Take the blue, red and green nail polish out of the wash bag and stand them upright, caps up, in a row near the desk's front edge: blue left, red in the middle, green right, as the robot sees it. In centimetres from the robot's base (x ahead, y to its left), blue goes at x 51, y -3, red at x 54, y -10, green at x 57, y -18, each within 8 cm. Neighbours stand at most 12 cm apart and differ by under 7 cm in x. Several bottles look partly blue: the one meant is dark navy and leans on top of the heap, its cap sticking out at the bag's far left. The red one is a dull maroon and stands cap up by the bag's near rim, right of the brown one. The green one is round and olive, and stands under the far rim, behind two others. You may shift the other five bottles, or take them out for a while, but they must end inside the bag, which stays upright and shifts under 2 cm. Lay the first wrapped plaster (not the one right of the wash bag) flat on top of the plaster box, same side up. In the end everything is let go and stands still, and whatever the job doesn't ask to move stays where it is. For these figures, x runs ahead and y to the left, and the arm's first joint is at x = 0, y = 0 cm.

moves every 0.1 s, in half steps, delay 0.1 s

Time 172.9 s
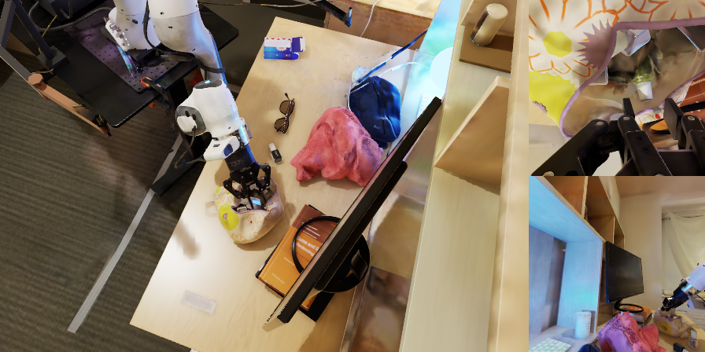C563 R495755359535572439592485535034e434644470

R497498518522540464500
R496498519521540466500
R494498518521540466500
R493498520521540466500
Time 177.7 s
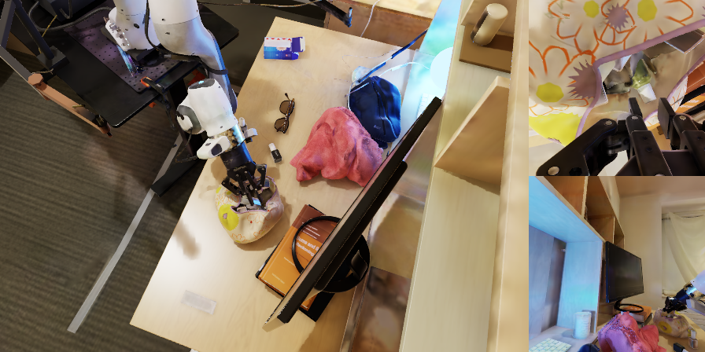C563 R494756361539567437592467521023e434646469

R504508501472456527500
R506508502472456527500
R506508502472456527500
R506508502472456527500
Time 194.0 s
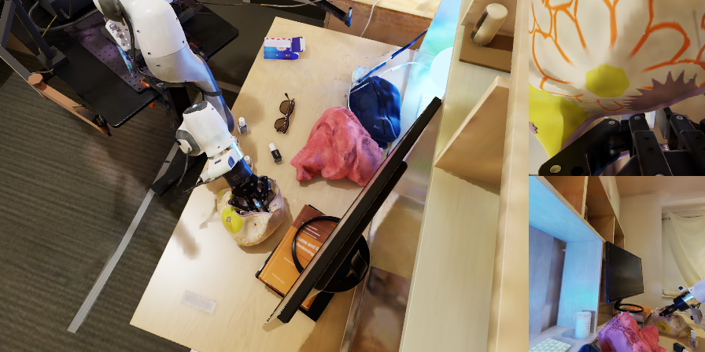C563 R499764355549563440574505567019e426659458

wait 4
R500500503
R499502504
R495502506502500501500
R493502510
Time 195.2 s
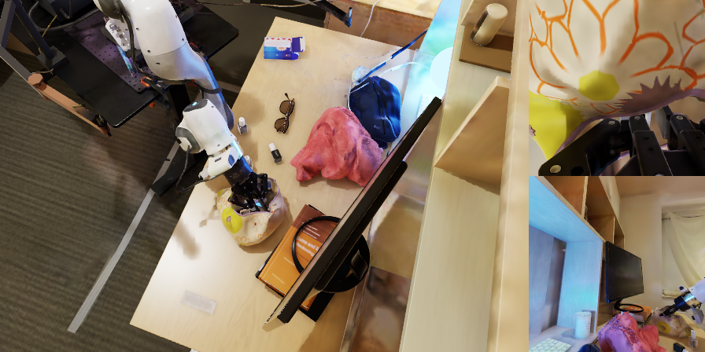C563 R498765357549565441574505567019e426657459

R489500504
R489500502
R493496500
R494492498
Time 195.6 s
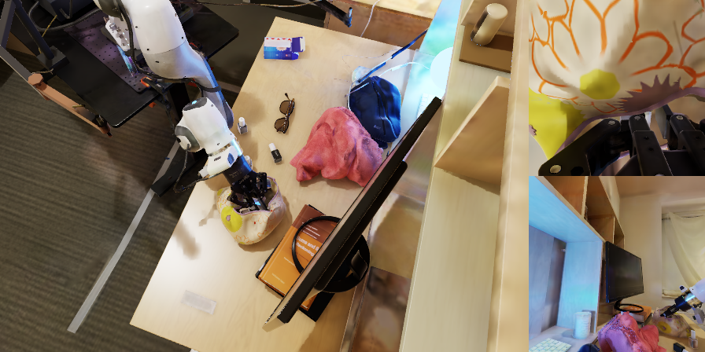C563 R498765358548565442574504567019e426656459

R498492493497500500500
R502490491
R507490488496500499500
R509490484e496510495
R513490482494500498500e498514493
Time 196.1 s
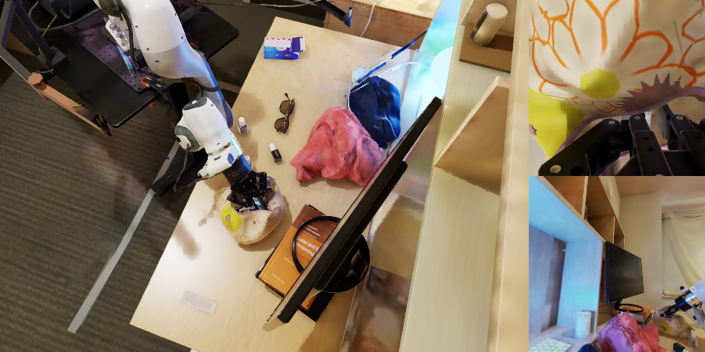C563 R498765358548566442574505567019e426656459

R516490479494500495500
R510490480494500495500
R506492479494500495500
R502494477494500495500
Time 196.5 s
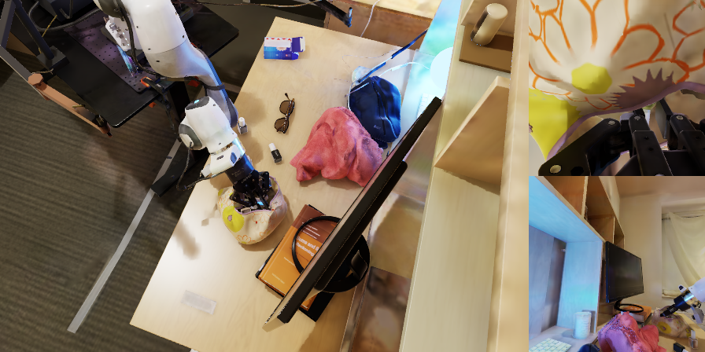C563 R499764358549565442574505567019e426656459

R502494477494502495500
R502494477494502495500
R502494477494502495500
R504492478494500495500
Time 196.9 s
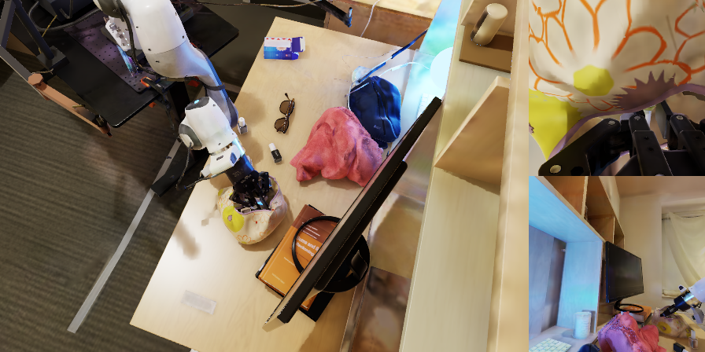C563 R499765358548565442574505567019e425656459

R504490481494500495500
R504492485
R502496491
R502498497
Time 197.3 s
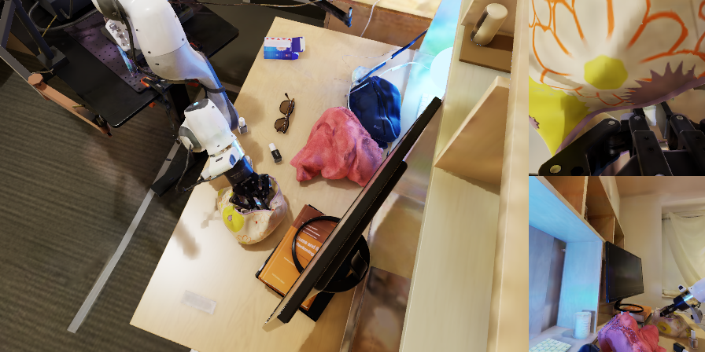C563 R499764356549563440574506567019e425658458

hold
hold
hold
hold
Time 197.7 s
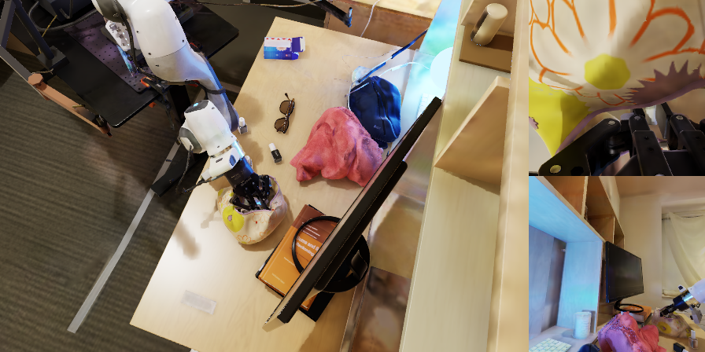C563 R500764355550562440574506567019e425659458

hold
R502500504
R505500504
R509500504
R512500504
R513502502
R514502498500500500500
R514504495
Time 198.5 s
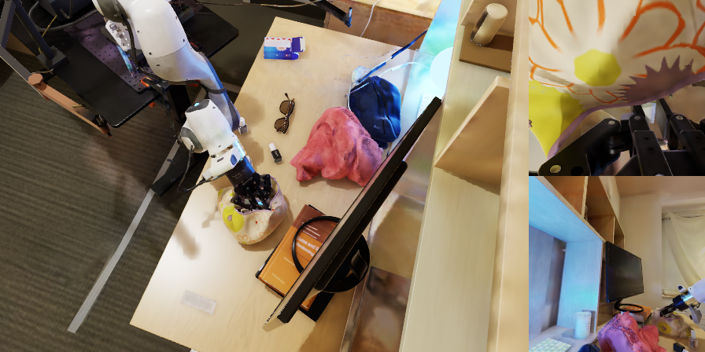C563 R501763356550562440574505567019e426659458

R512508494498500499500
R512510494
R512510494
R511506496
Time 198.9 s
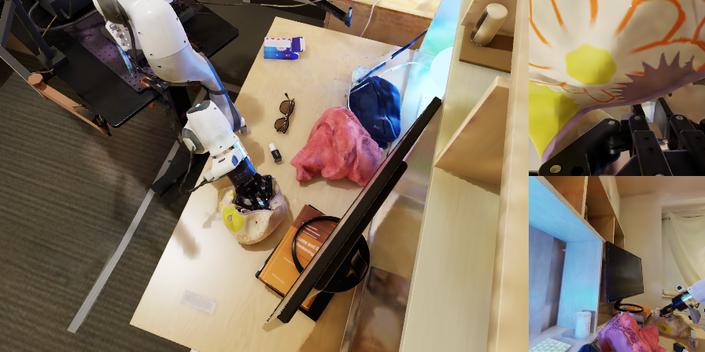C563 R502764355551562440574505567019e426660458

R508504496
R507504498
R506504499
R504504501
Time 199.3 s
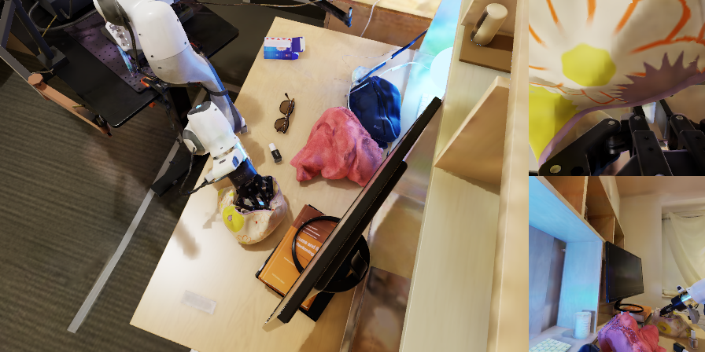C563 R502764354551561439574505567019e426661458

R504504501
R504504501
R504504501
R502504501
R502504501
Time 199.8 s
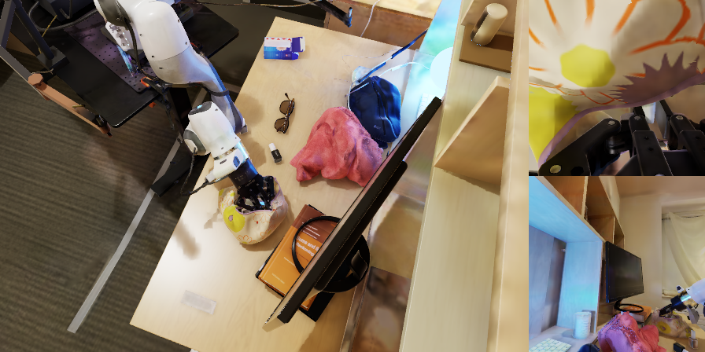C563 R503764354551561439574505567019e426661458

R497504500
R497504500
R497504500
R497504500
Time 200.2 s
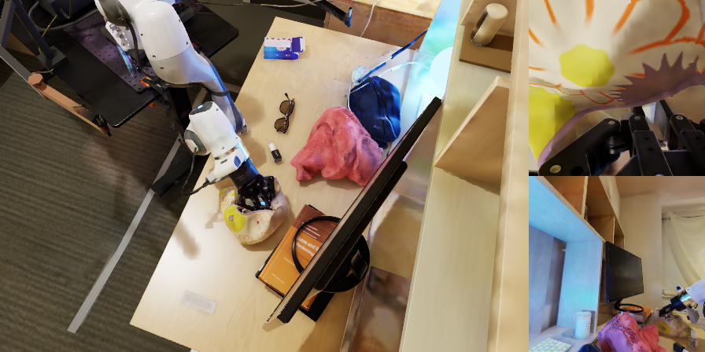C563 R503764354551561439574505567019e427661458

R497504500502500501491
R497504500502502501491
R497504500502502501494
R497504500502500501495
R496504502502500501495
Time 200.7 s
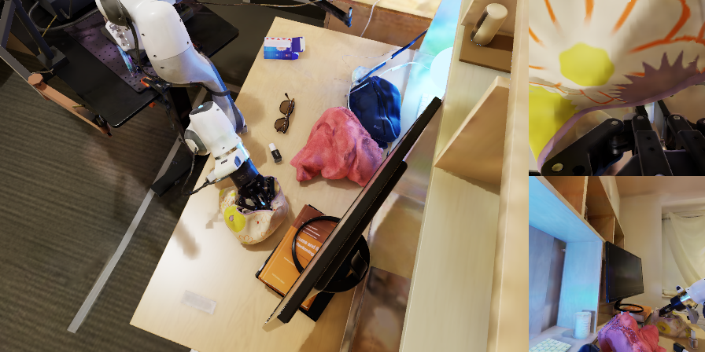C563 R503764354551561439574506567015e427661458

R496504502503500500495
R496504502
R496504502
R496504502
R496504502
R496504502
R496504502
R494502505502500501490
R494502508
R492500511501500506490
R491500516501500506490
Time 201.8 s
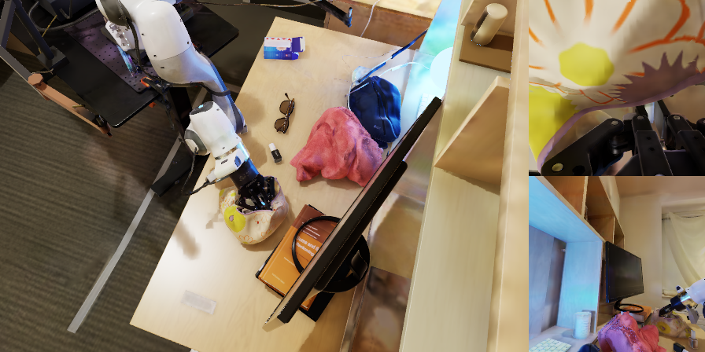C563 R503764354551561439574506567015e427661458

R488500519500500507490
R486500522501500508490
R485500524501500508490
R482502527501500508490
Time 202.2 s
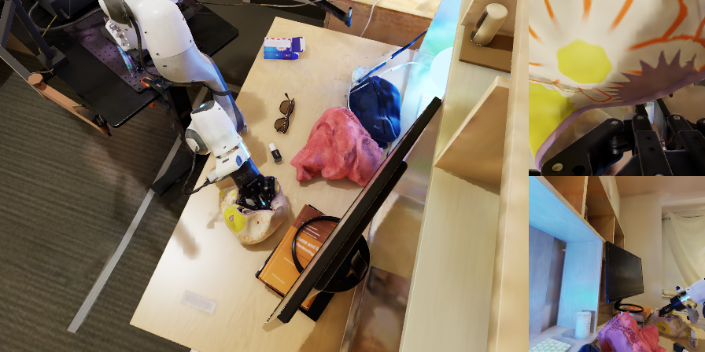C563 R504764354550561438574508567015e429661459

R484502525502500507490
R484502525502500507490
R482502524504500505490
R483502522
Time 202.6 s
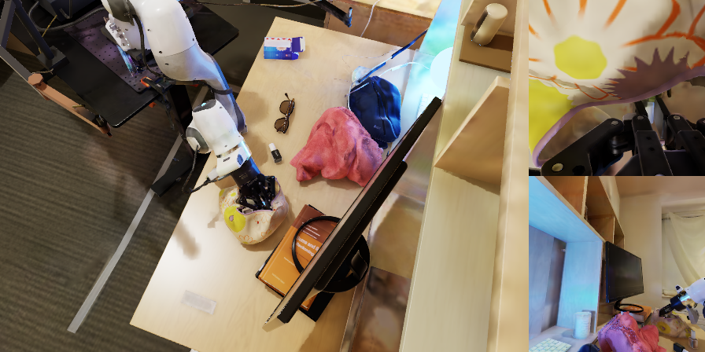C563 R504764355549562438574509567015e430660460

R483502522
R483502522
R484502521
R487502518
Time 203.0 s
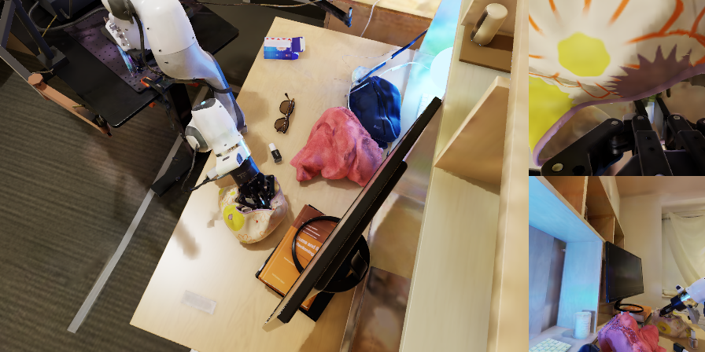C563 R503764356548562438574509567015e430659460

R493502512
R497504508
hold
R503502500
